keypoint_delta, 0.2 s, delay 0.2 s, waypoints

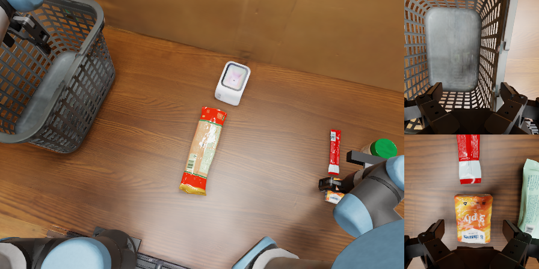R 409 792 103, 0 100 0, 97 0 -26, 85. L -389 474 382, 0 100 -1, 97 0 -26, 85. Camera 820, 0 94 34, 100 0 0

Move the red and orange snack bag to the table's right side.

R434462522496500501505499499 L500501499505499500497499503
